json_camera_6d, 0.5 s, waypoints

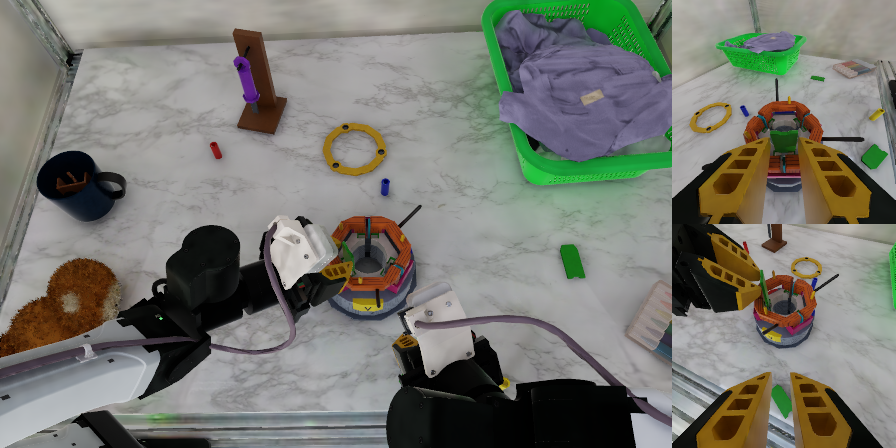R 95 132 566, -27 -29 92, 91 -40 14, 16. L 6 42 623, 84 -27 47, 47 80 -38, 25. Camera 696, -5 -45 -89
{"right": {"position": [0.095, 0.132, 0.566], "rotation": [-0.326, -0.868, -0.375, 0.905, -0.401, 0.141], "gripper": 0.016}, "left": {"position": [0.006, 0.042, 0.623], "rotation": [0.268, -0.542, -0.797, 0.469, 0.796, -0.384], "gripper": 0.025}}

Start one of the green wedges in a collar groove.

{"right": {"position": [0.095, 0.132, 0.566], "rotation": [-0.326, -0.868, -0.375, 0.905, -0.401, 0.141], "gripper": 0.016}, "left": {"position": [0.005, 0.044, 0.626], "rotation": [0.275, -0.543, -0.794, 0.463, 0.798, -0.386], "gripper": 0.000}}
